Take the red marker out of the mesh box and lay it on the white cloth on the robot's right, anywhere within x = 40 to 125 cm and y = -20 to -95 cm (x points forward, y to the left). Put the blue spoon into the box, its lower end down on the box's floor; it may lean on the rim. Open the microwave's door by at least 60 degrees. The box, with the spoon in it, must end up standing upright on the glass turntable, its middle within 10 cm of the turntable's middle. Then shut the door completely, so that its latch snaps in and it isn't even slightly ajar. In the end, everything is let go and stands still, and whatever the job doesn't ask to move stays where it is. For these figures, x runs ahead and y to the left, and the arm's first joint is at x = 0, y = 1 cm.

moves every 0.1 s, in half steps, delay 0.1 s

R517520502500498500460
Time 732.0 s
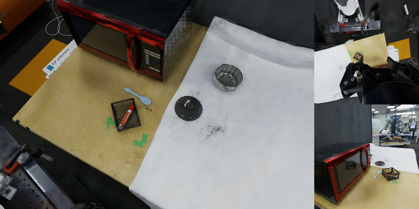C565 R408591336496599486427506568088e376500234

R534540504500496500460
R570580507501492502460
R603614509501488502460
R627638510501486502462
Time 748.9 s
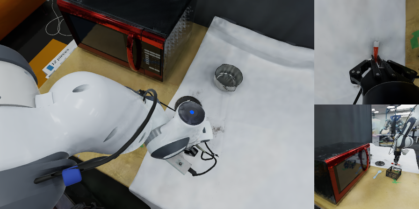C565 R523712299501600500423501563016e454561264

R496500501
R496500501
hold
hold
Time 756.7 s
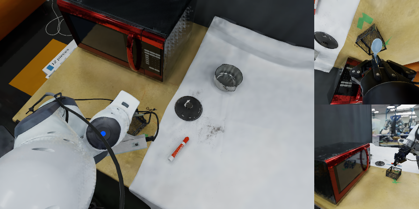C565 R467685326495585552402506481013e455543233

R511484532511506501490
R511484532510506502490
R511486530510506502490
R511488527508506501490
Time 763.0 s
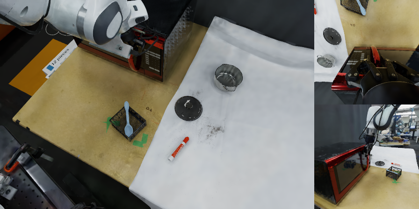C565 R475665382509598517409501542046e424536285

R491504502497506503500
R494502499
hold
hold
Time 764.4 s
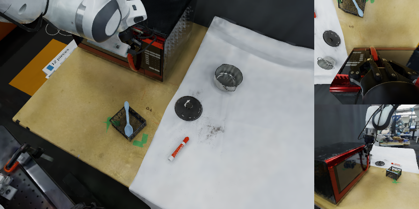C565 R473665383508598515411501545025e424537286

R503500500500500500475
R488510482500498500475
R474518462
R462524446
R447532432
R441536424
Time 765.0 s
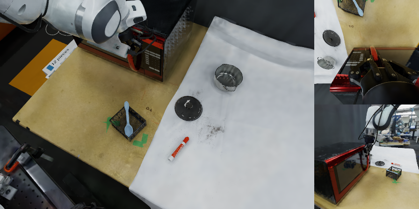C565 R473665383510598518411501545025e423536286

R434540415
R426542408491500505490
R421546402487500506490
R413548396485500507490
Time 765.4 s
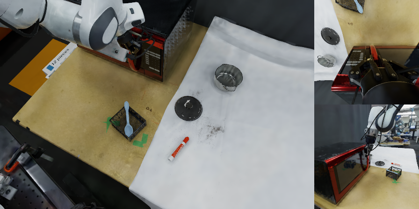C565 R473665383512597523411500545025e423535285

R408550389483498508490
R401550384481502508490
R396550381479504509490
R401548390482504509490
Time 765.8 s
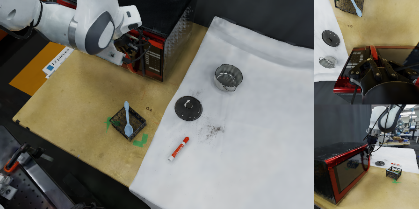C565 R469665377512597521412500548025e421532283

R413548408487504506490
R416544419489510506490
R417540423491514505490
R402530417493530503490
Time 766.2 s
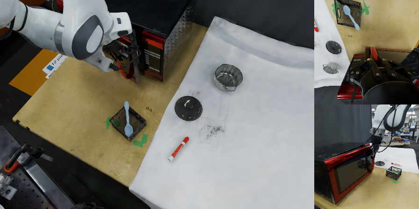C565 R463665370511598517416500554025e416527282

R389520410495546504490
R365510403495566504490
R345500401498578504490
R325500405501578502490
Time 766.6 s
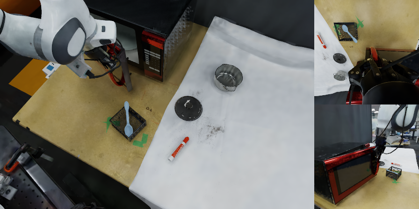C565 R450665360515598510433503574025e405521280

R310500412504574502490
R300498428507568502490
R297498443508564501490
R298498463508562501490
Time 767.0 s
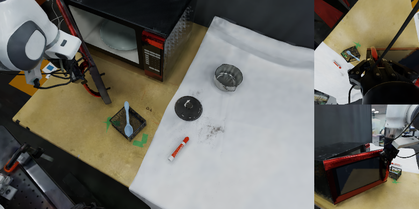C565 R425665348517598502464504593025e389515278

R300498479507560499490
R303498498507558499490
R308498511507556499490
R315500529507556499490
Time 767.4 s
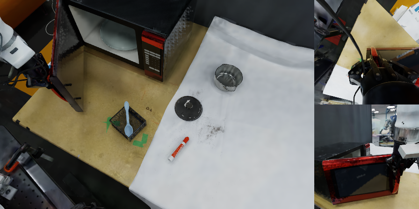C565 R396665345518598498496503600025e377513275

R319500541504556499490
R340500550503552500490
R356500555503548500490
R388500549502538499490
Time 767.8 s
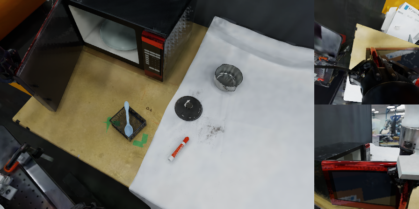C565 R371665351517598495524501597025e367515276

R411500546500530500490
R446500531500520500490
R470500520500510500490
R488500510
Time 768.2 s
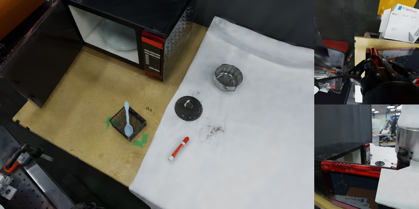C565 R360665356517598492537501593025e362518278

R497500505
R498500504
R498500504
R498500504
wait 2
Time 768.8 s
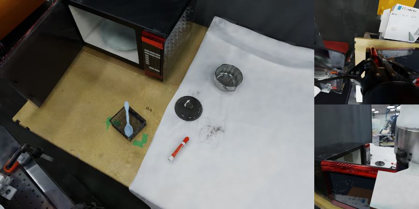C565 R360665356517598492537501593025e362518279

hold
hold
hold
hold
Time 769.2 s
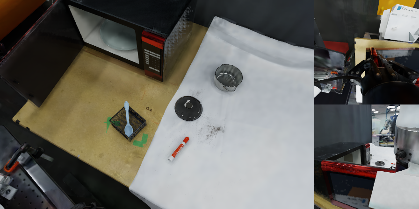C565 R359665356517598492538501593025e362518279

hold
hold
R504500502500498500522
R503500500500498500522
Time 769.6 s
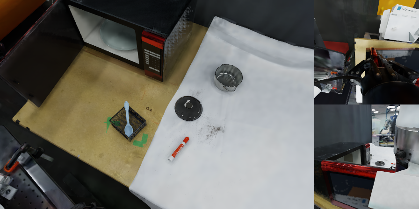C565 R359665356517598492538501593025e362518279

R503498500500498500522
R503500497500500500514
R500502490500500500505
R497502487
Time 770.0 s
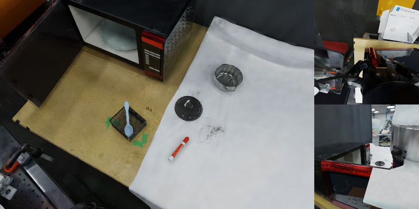C565 R360665358517598493537501593046e363518279

R493478488
R490452488
R484404487
R476360483
R481324482500506500500
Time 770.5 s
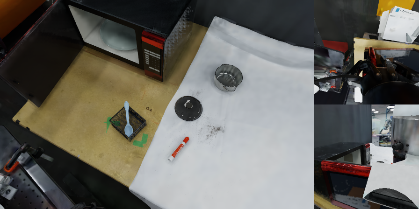C565 R359658358517598493535501594046e365515275

R488306482503510500500
R518330475503514503500
R545362466501514504500
R592434454498514510500
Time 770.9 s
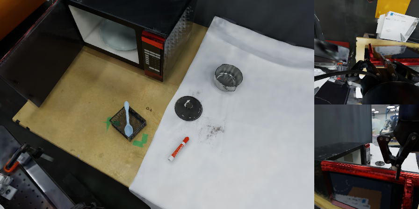C565 R359633359516599494538499593046e371508264

R628494442493512513500
R654538432489508519500
R658560431489506524500
R650566438490506523500
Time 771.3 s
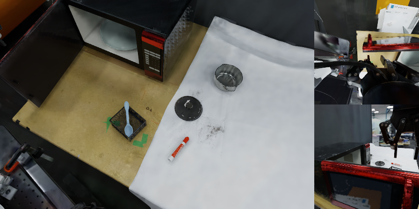C565 R378633353512599489541505591046e377505259

R644568443492508522500
R636576446490508510500
R633584451488510502500
R629596450486512486500
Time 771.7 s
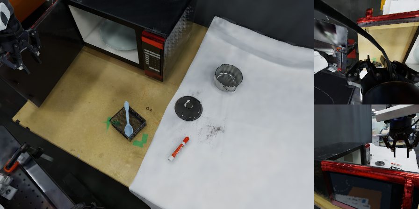C565 R403642344504598482544514589046e382506262

R627604451483512473500
R629612450480512457500
R629616450479516445500
R630618451477518436500
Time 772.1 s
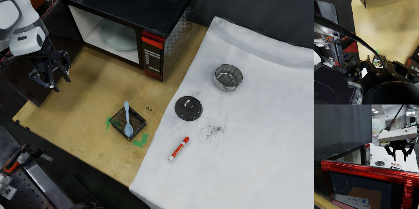C565 R425658333518594470551517584046e382513275

R631618455476518432500
R628612464477516431500
R624606469479514432500
R606584481483510441500
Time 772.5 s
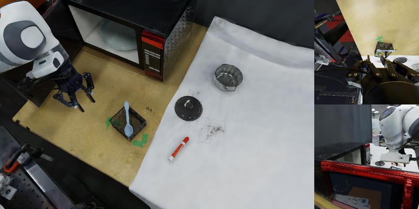C565 R442675323541579455563511577046e376528292

R589564492489506452500
R567540503494502464500
R549520509497502474500
R531502513501502482500
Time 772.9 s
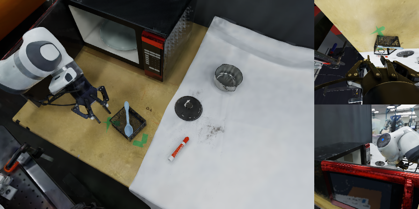C565 R451685320552568449566506575046e371542302

R520490515503502487500
R513484513502502490500
R508482509504502492500
R505482506502502493500
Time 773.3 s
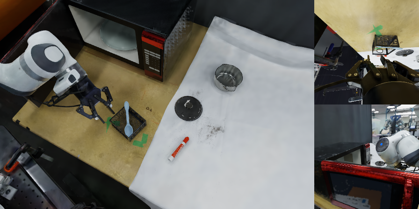C565 R453686321555566449566504575046e370546304

R504484505502502493500
R503486503501500494500
R500490500
R499494498
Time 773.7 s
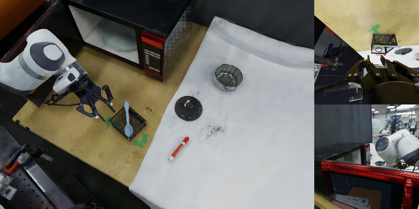C565 R454685322556566450566501575046e369546304

R500498497
R502500496
hold
hold
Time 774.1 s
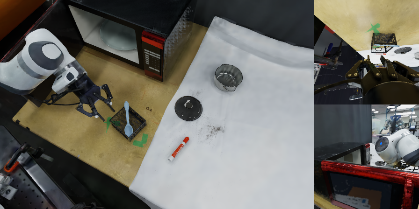C565 R454684322557565449566501575046e368546304

hold
hold
hold
R505518491500502500490
R515536483500502500490
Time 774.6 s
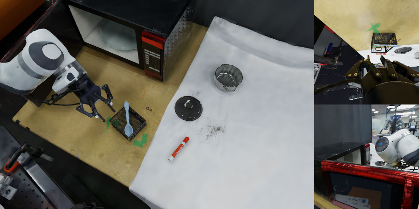C565 R454684322557565449566501575044e368547304

R524560475501502502492
R530582473
R526590484
R519588492505500503500
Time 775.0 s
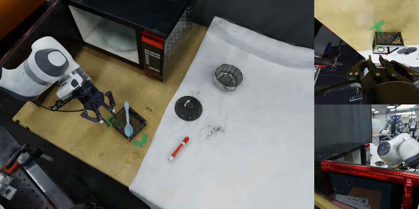C565 R458691316557563447567502574036e369552306

R511574507505500503500
R504560515505500503500
R499544518507502505500
R497534518507502505500
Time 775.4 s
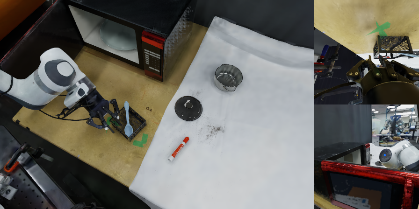C565 R460698314558562447566502575036e370558309

R495526517508502507500
R494524515508502507500
R493522513508502507500
R493522513508502507500
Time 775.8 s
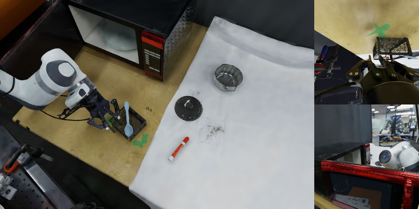C565 R460698315558562448566502575036e371559309

R495520509507504505500
R497514505
R498508504
hold
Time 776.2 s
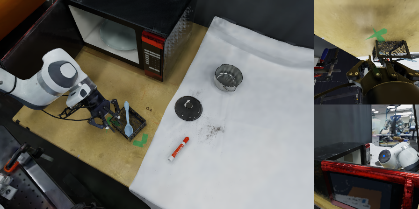C565 R460701316556565449567501574036e372559310

hold
hold
hold
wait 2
R500498500499498498464
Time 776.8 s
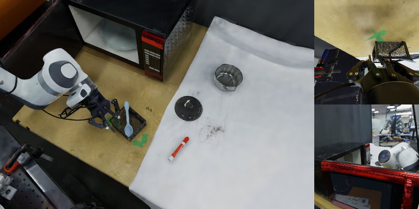C565 R459701317555566449568501574036e373560310

R500498500499498498464
R500498500499498498466
R500500500499498498476
R500500500500498500486
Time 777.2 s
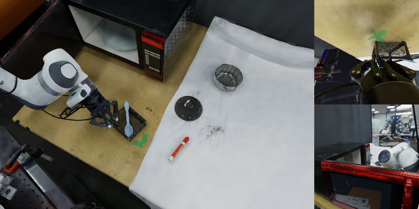C565 R459701317556565449567501574004e373560310

hold
R501476502
R501452502
R499422524501488502500
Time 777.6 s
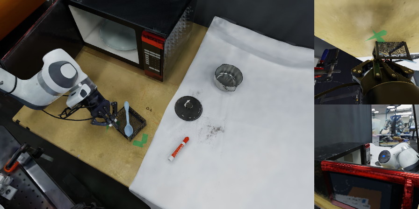C565 R459701317556565449567501574003e371559309

R494396543502478506498
R484402575503462510498
R476418597506448513498
R473440609507440518498
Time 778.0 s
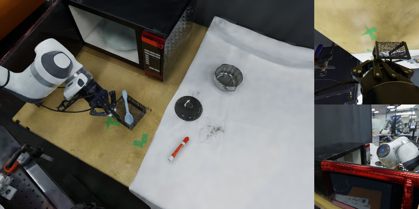C565 R459691329562567460554500584003e368553307

R475454613507436518498
R481460613505436516498
R484462613505436516498
R485462618504436515498
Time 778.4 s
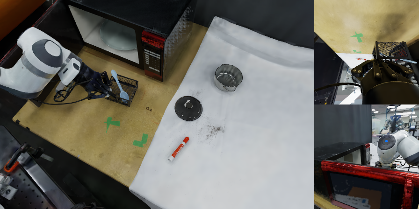C565 R455687349566574485523500597003e366549305

R484462623504434515498
R485464631505434509498
R486468635504432505498
R490476637503432497498
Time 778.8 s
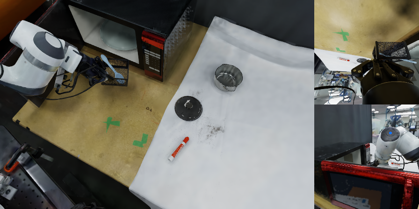C565 R451683368562578509489497599003e367549305

R494486639502432490498
R498496638502432483498
R496502637502432477498
R498508641503436475498
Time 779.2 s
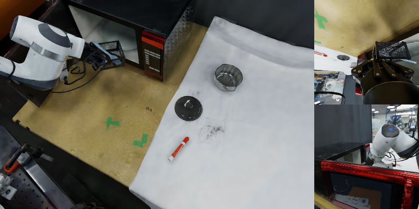C565 R449680387558575531458496590003e365557307

R501510644503438472498
R514514635502448477498
R526516628503458482498
R542518618504468489498
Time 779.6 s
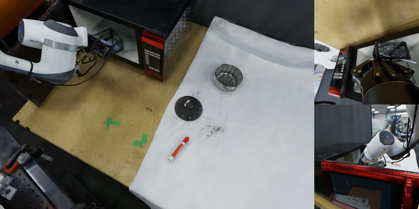C565 R448681403556569545437500578003e363571310

R553516614505476493498
R557514603506482498498
R556512594506488501498
R550512581506494501498
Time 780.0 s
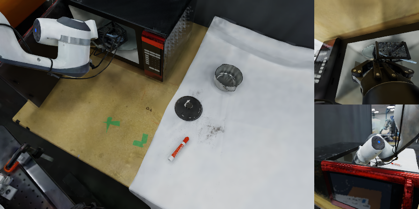C565 R454685419552566553428501569003e374580313

R544510573
R533512553
R523516538
R519512523
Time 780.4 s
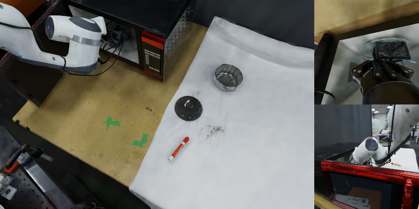C565 R457687425551566555427500568003e384583313

R517506515
R518504509
R517504505
R515504503
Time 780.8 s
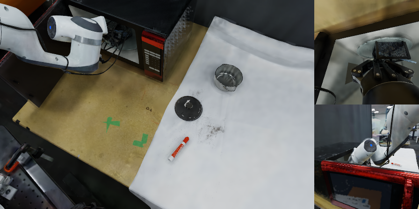C565 R457688428551565556426500567003e387585313

R517504502
R516504500
R513504500
R509504498
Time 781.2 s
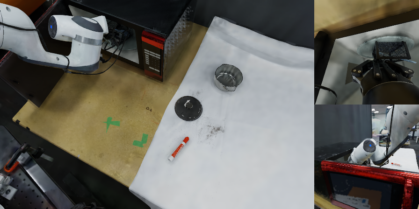C565 R459688428552565556427500568003e388586313

R503504497
R499504496
R497504497
R496504495
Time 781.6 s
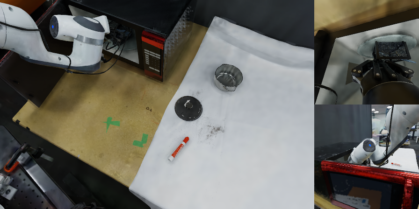C565 R460688428552565556427500568003e389586313

R496504495
R496504495
R496504495
R496504495
R496504495
R497504497
R499502498497500500524
R500500500497500500524
R500498500498500501522
R503490503501500502512
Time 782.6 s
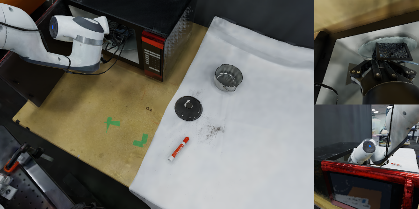C565 R459689428552566554427501568023e389586313

R505472503
R504458502
R492442491
R484424480
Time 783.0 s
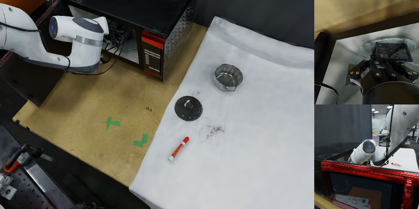C565 R459689428552566554427501568026e387585313

R468416464
R455410451
R439412428
R427418410504504505500
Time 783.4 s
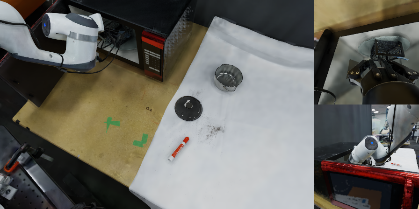C565 R454682424552565555425504566026e377580313

R423406392503508510500
R423390382504512515500
R428364373504518520500
R430344366506522526500
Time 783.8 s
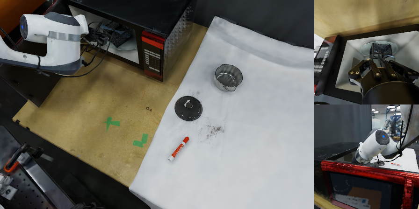C565 R443674411553566553426504567026e361570309

R422338365504526530500
R409344365502528534500
R390358380501534536500
R373370394499540537500
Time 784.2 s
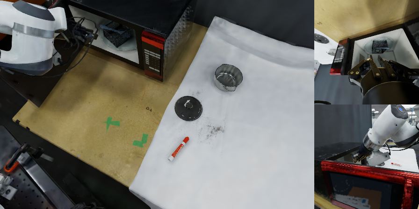C565 R434655397553570548435497576026e354546298

R342390419501550540500
R322402439501556543500
R311414457501564543500
R310424469501568543500
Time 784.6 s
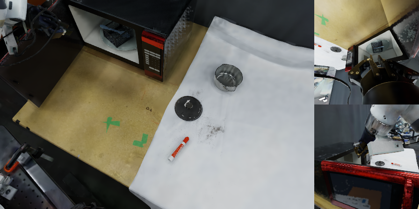C565 R411642390553577534458489590026e357523282

R316432482501570540500
R324434496505574537500
R335448503505576535500
R342460505502576532500
